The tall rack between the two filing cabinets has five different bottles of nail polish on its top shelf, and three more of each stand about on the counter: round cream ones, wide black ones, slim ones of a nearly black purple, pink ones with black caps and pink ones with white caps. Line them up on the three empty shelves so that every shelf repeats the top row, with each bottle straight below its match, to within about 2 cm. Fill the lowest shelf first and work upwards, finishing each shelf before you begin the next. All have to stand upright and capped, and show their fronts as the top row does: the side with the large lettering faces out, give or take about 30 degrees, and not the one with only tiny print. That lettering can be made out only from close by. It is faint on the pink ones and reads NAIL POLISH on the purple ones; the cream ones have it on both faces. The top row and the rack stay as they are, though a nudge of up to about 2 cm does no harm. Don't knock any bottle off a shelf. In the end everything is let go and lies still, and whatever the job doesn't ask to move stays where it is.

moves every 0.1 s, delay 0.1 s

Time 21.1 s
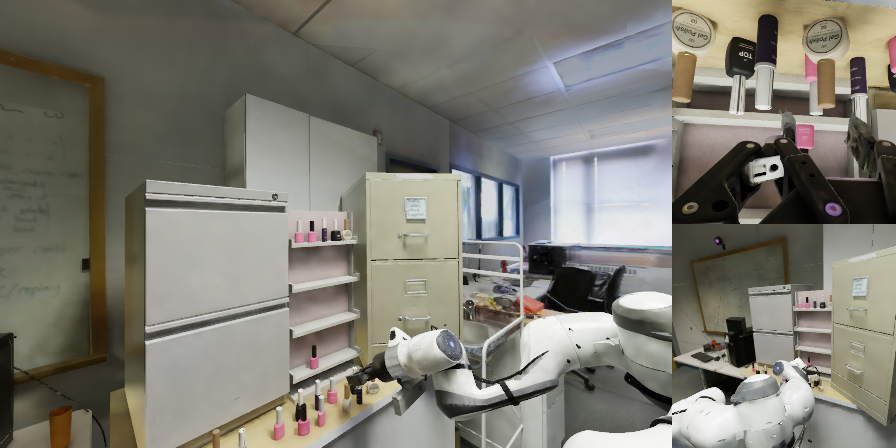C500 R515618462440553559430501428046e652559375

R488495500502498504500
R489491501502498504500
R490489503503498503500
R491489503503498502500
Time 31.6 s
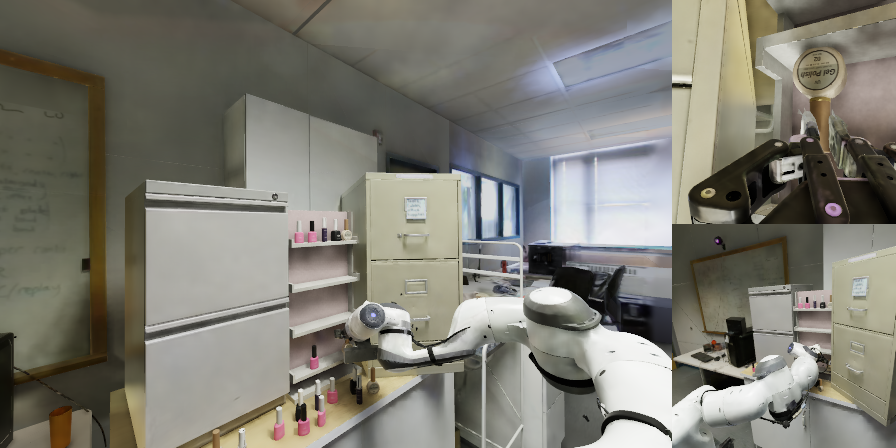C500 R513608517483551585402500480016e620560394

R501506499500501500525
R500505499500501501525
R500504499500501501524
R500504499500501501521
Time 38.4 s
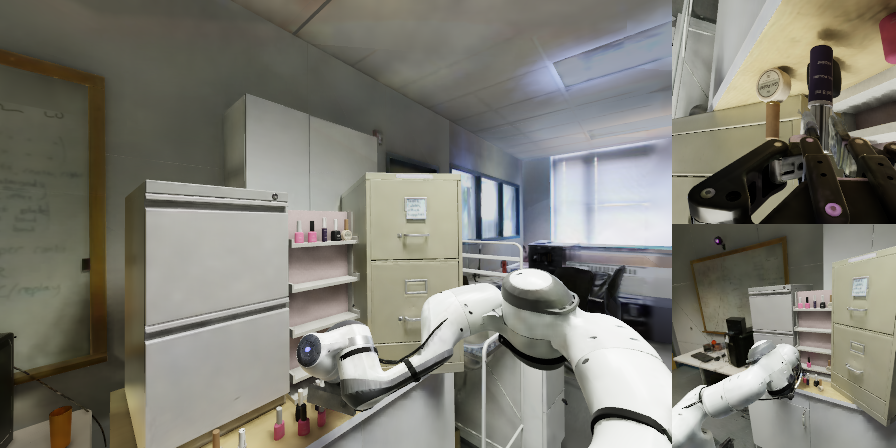C500 R516620474530558576408497538016e608549393

R489446512503456496490
R487454517503454495490
R483467524504454495490
R478475529504454496490
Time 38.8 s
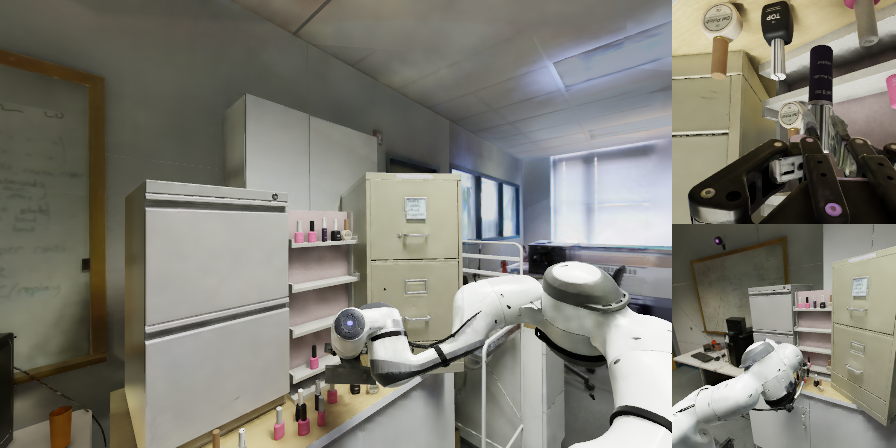C500 R510606479494558581400496496016e624546387

R473485534503456497490
R470493540503459498490
R470500540502467498490
R469505538501473499490
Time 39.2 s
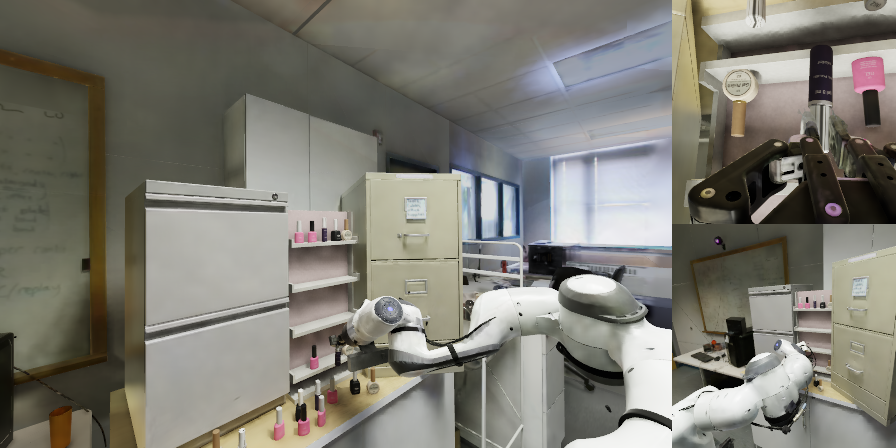C500 R503603489462556573411498454016e631553387

R469505532501482499490
R470503528501488499490
R476499523501493500490
R482496519501496500490
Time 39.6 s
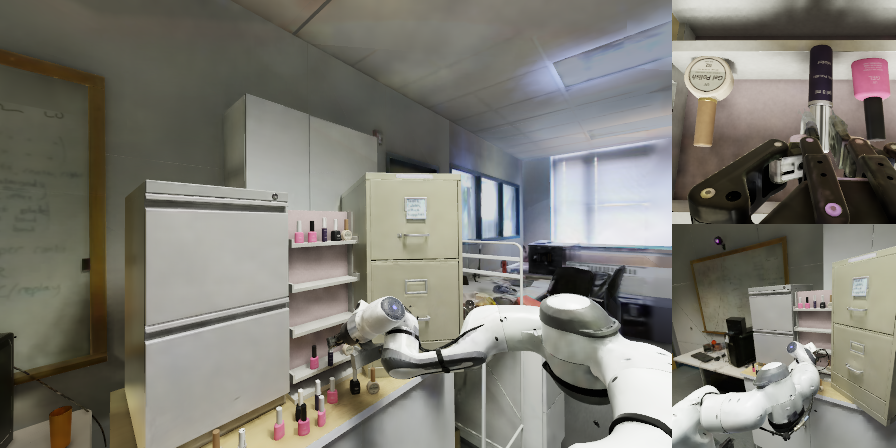C500 R496608497449557565421499439016e627564392

R491495514
R497495509
R501495506
R502495504
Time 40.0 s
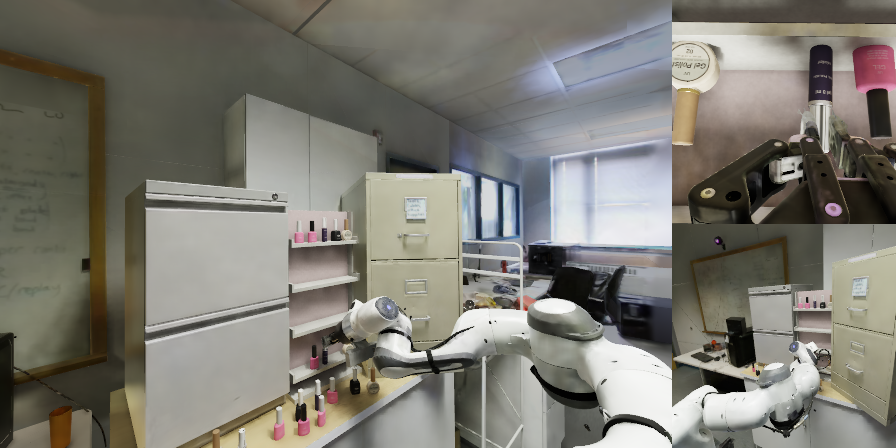C500 R492608500448556565422498438016e622567395

R503495503
R502495502
R501495501
R500495500
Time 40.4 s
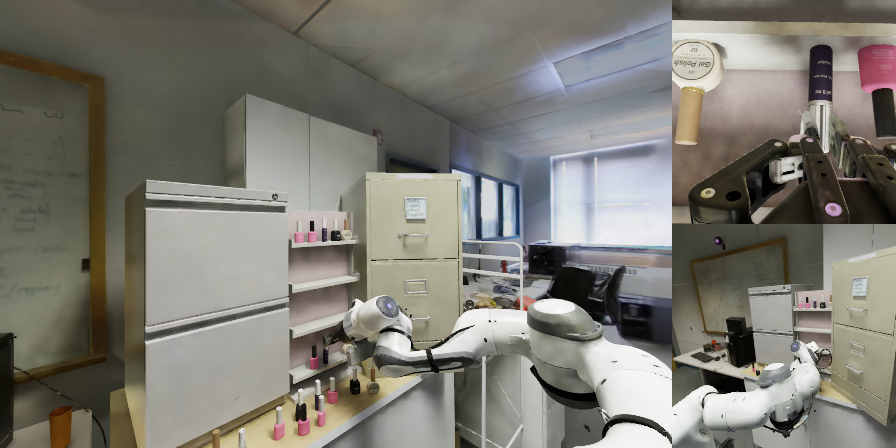C500 R492608501447556564422499437016e622567395

R500496500
R500496500
R500496500
R500497500
R501497500
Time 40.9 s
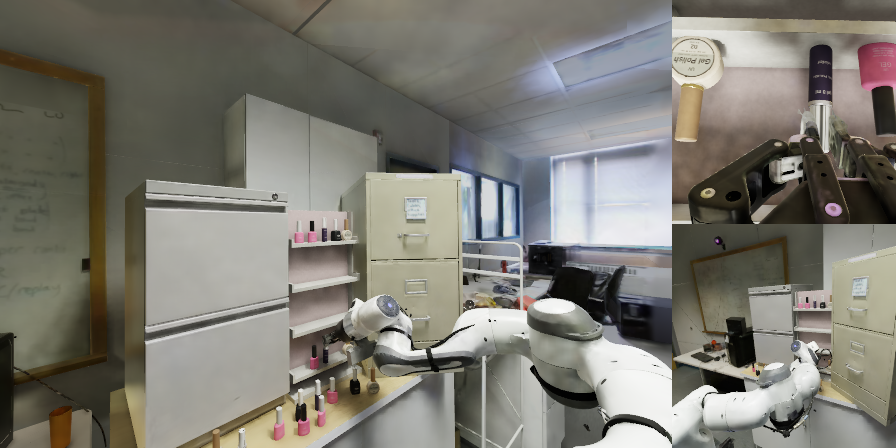C500 R492607501447556564423499437016e622567395

hold
hold
hold
hold
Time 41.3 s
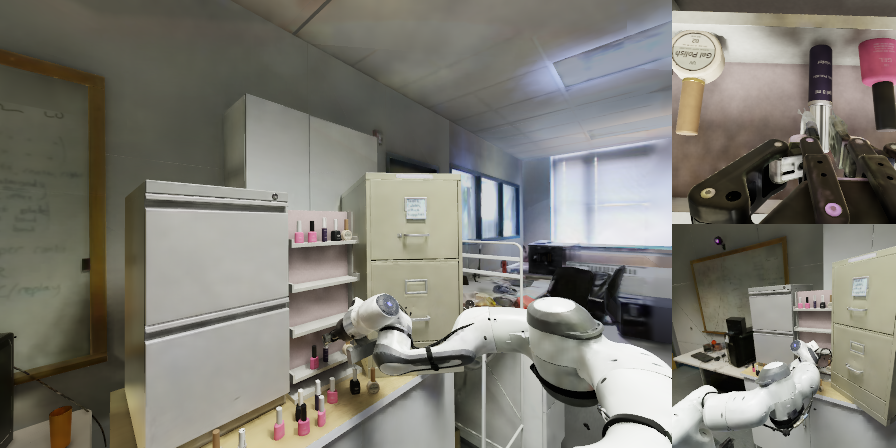C500 R492606501447556564423499437016e622566395

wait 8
R501503499
R501505499
R501506499
R500505499
R500504499
R499503499
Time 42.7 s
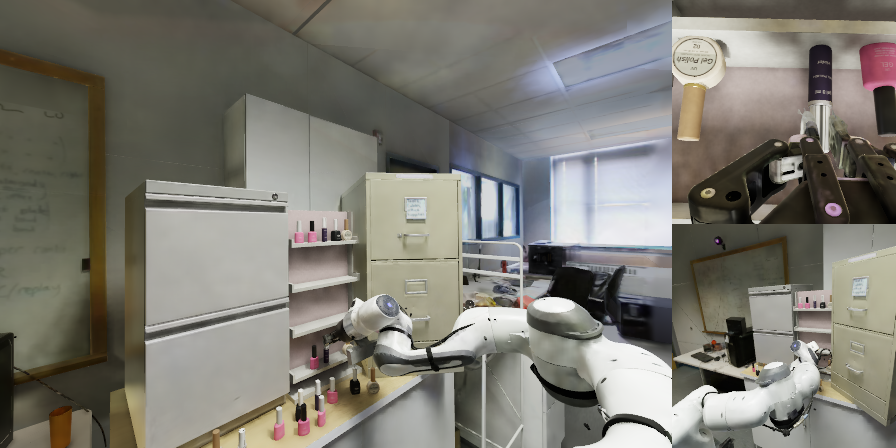C500 R493608501448556564422499437016e622566395

R499503499501500500526
R499503499501500500526
R499502499501499500525
R499502499501499500516
